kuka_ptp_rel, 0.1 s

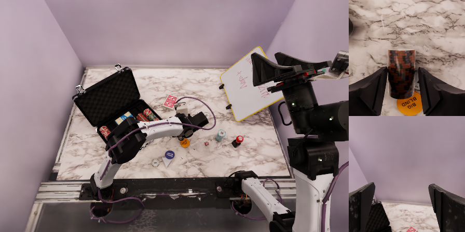R joints 6 47 86 -14 -9 19, 218 -240 580, 87 26 42, 38 -89 -24, 83. L joints -60 123 92 -44 -37 -67, 292 -47 32, 63 12 -77, 19 -98 0, 46. Camera -135 12 889, 51 -3 -86, -2 -100 2

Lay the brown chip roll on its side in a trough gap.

L: PTP_REL {A1 -0.02, A2 -0.06, A3 -0.05, A4 -0.04, A5 0.00, A6 -0.04}
L: GRIP(45.6)
